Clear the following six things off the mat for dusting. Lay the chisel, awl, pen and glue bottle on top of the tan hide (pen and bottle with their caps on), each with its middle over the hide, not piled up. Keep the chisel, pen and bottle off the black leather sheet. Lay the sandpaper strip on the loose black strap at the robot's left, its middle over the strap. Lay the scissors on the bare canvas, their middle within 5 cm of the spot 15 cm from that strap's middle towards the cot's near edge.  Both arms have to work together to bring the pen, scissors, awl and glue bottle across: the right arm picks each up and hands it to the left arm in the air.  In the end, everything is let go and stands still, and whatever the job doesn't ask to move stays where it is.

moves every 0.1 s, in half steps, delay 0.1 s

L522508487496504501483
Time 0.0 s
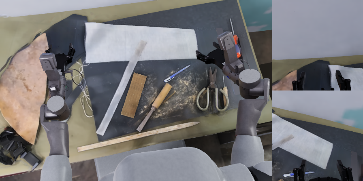C577 R568775356461560570588502547070e584733229 L428770356495525597600497506071e441733213

L543516474489510502484
L580530449483518504489
L602538436478522507500
L619544426474526506500
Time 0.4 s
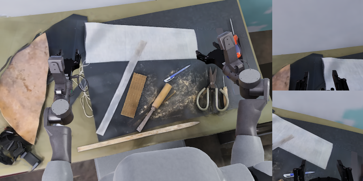C577 R568775356461560570588502547070e584733229 L438774350502534594600499498055e441733208

L619542426474526504500
L619540426474526504500
L619542426474526506500
L619540426474526506500
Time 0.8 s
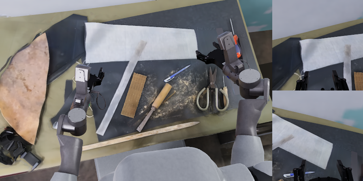C577 R568775356461560570588502547070e584733229 L461783335516552584598501481055e441733200

L621540426474526504500
L621538426474526504500
L621538426474526504500
L623538427476526505500
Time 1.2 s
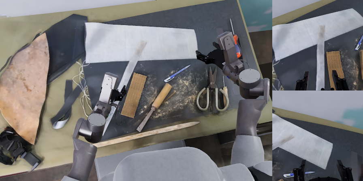C577 R568775356461560570588502547070e584733229 L484792320527568569593500464055e443733198

L622538429476526505500
L621540433474526504500
L618542436474524504500
L593544465485514503500
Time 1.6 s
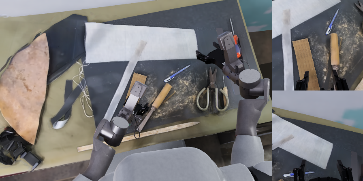C577 R568775356461560570588502547070e584733229 L508801305535580549586495449055e448734201

L568546490496506501500
L531530501
L510510500
L499498504
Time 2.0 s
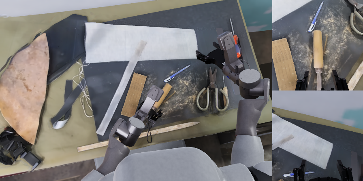C577 R568775356461560570588502547070e584733229 L519808302536582544583493445055e455735206

L499498504
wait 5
L511526515503500503500
L522554530504500507500
L529568532504500509500
L529564534504500507500
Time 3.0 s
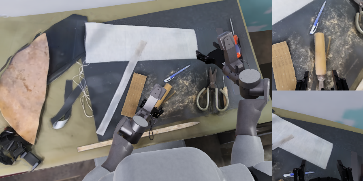C577 R568775356461560570588502547070e584733229 L521814307533582547584497445055e458735210

L523552524e518496554
L514540518e507496549
L503520511
L501506502
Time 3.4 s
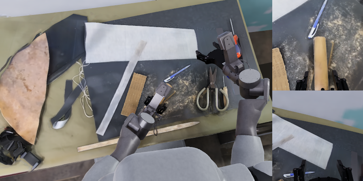C577 R568775356461560570588502547070e584733229 L525823311532582548584500445055e462734219

L502500499500500500462
L502500499500500500462
L502500499500500500474
L503502497498500500487e494500507
